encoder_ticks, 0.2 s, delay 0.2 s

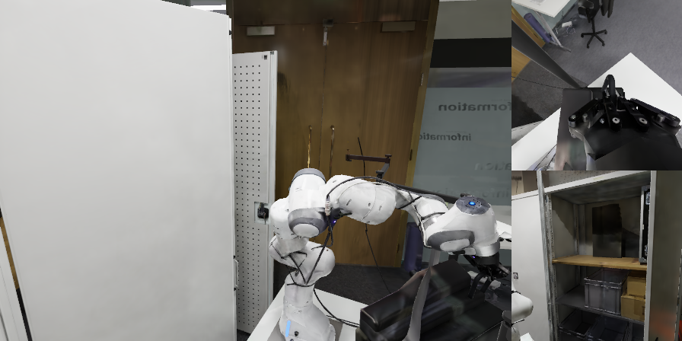R joints -94 -34 -72 -127 -12 143 146, -585 -136 378, -33 -48 -81, -78 63 -6, 13. Camera -284 891 915, 46 -86 -24, -88 -47 0
973,1667,1223,599,1914,3671,3712,13

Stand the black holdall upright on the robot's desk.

984,1652,1199,578,1912,3674,3681,0
